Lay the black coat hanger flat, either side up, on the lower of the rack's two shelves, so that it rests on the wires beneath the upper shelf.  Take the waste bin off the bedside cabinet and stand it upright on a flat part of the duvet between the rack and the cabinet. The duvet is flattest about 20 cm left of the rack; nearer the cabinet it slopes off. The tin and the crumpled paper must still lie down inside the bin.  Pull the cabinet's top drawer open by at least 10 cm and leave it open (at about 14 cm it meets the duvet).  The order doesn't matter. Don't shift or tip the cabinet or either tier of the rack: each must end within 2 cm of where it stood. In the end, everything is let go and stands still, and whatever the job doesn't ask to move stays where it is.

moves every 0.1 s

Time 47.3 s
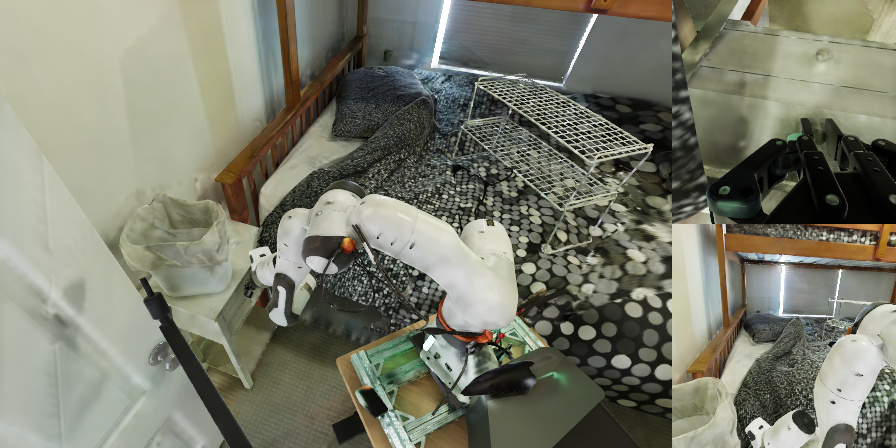C546 R416773445451580535465519408019e496639390

R498500503498501501481
R498500503498501501481
R498500503498501501481
R498500503
R498500503
R498500503
R498500503
R508500499498501499490
R518500495497501498490
R532500489496502495490
R546500484495502493490
R544500484495502493490
R552500481495503491490
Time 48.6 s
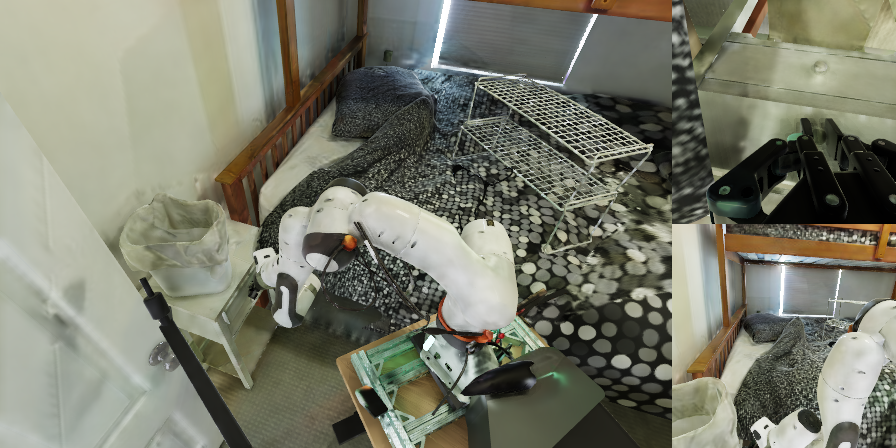C546 R420773444452581535464519408019e496637390

R558500479494503489490
R550500482495502490490
R555500480494503490490
R560500478494503489490
R552500481495503490490
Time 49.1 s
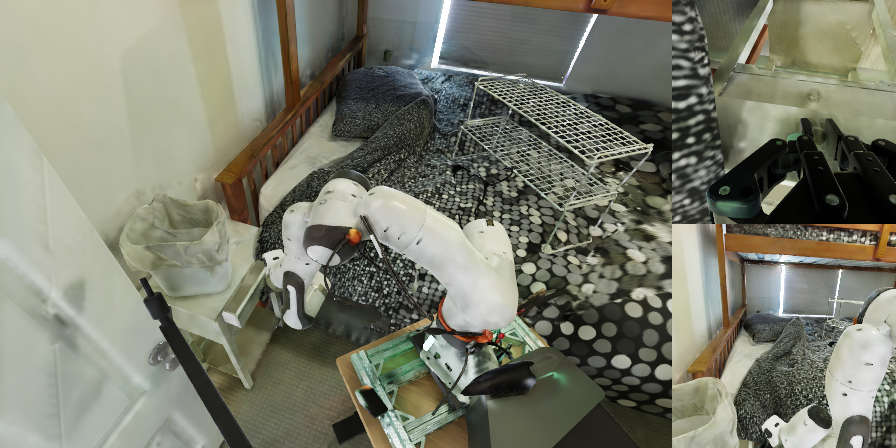C546 R433773439459585533464518408019e498631389

R556500479495503490490
R560500478495503489490
R559500478495503489490
R558500478495503489490
R547500482495503491528
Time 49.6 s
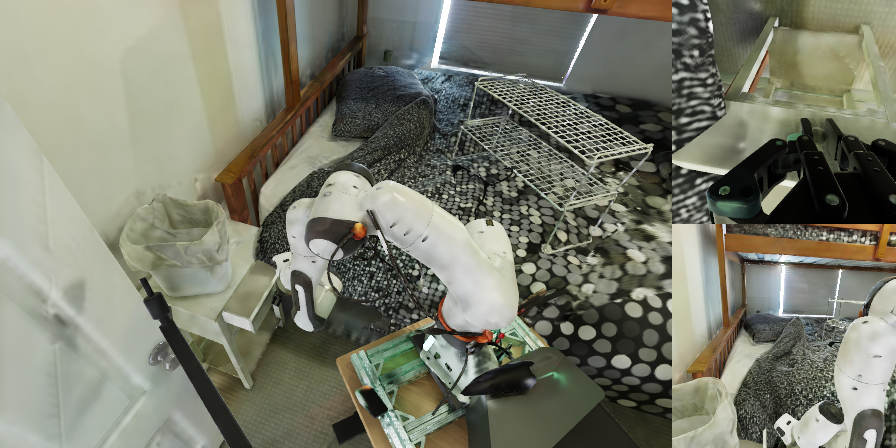C546 R445773434465589531465518408019e499625388

R537500486496503493528
R528500489497502494528
R519498492497502496520
R512495494498502497511
R509494495498502497500e503488494
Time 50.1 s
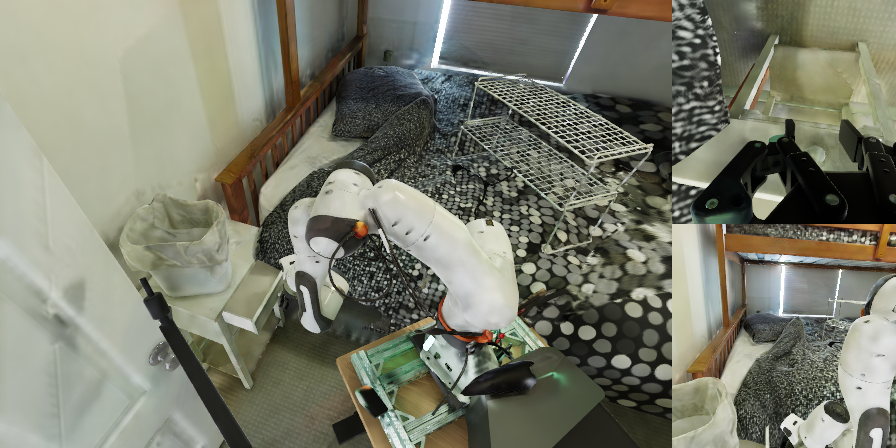C546 R451774432469590530465518408047e499624388

R508494495498502498500
R505494496
R503496497
R502499499
hold
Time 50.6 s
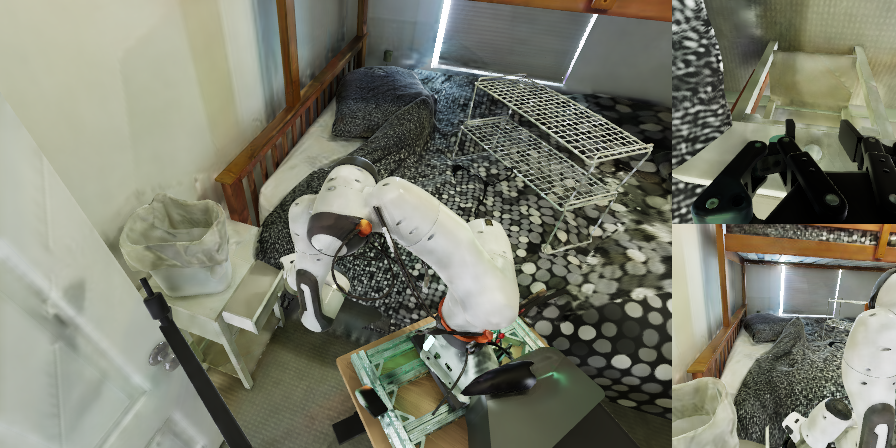C546 R453772431471591529463517409046e500620387

R500502501
R499503501
R500492500
R502481499
R504462498
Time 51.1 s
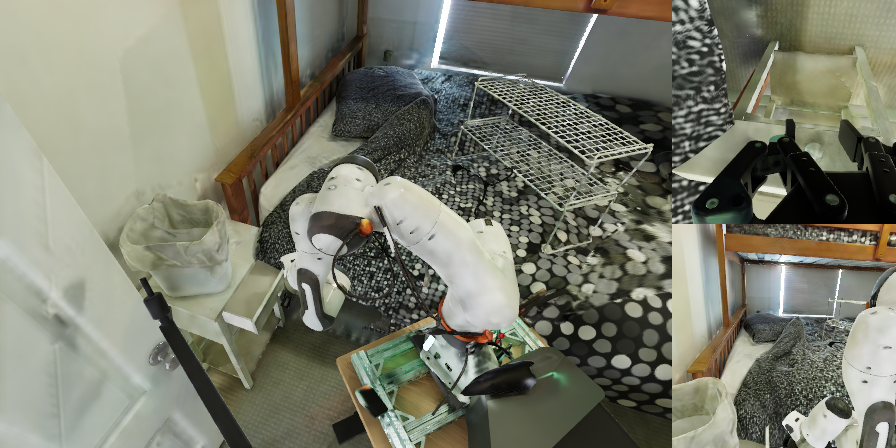C546 R453771431471591529463518409046e501618386

R506446497
R505433496500499501514
R505427495500499501514
R505424495500498501524
R505424496500497501515
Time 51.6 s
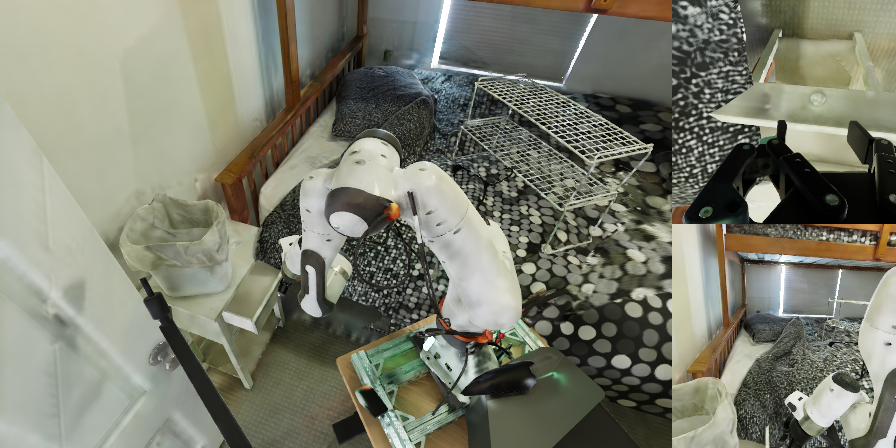C546 R453749431469590530462517409063e511601382

R505427496501497501523
R505430497501497501516
R504443497501498501513
R504454497501498501505
R503471497
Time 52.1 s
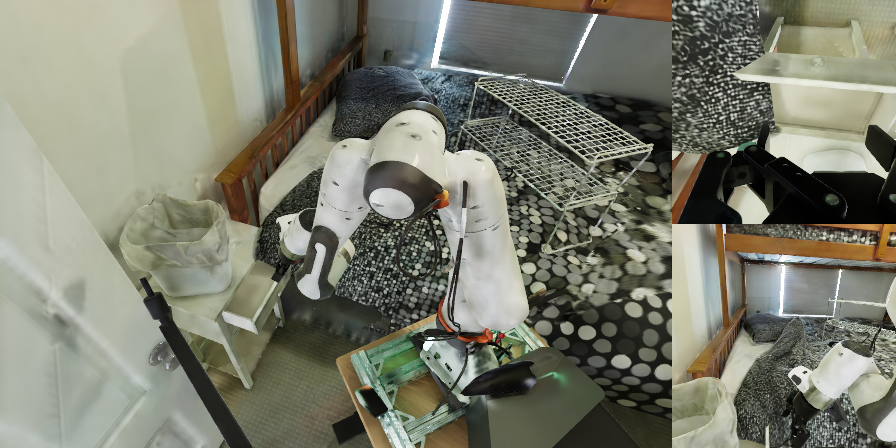C546 R453727431467589530462517409088e526585376

R503485499
R502493501
R501497503
R500497504
R498497504
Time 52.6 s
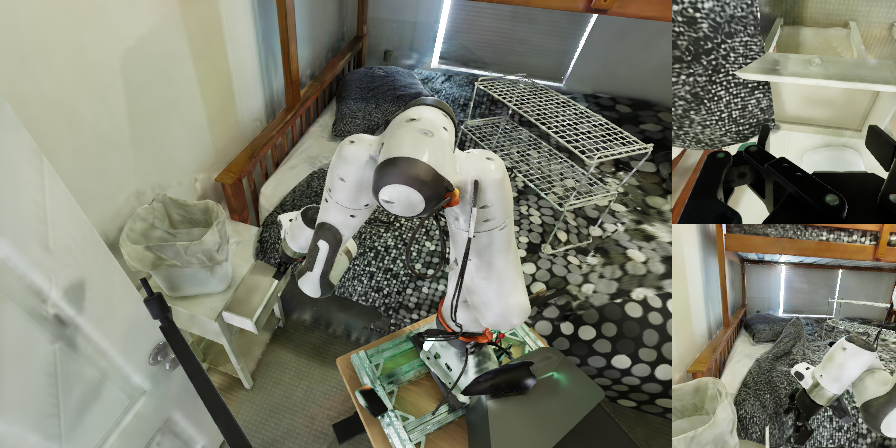C546 R454725430467590530463517409088e528583375

R498497503
R497497502
R497498501
R497498501
R497499501
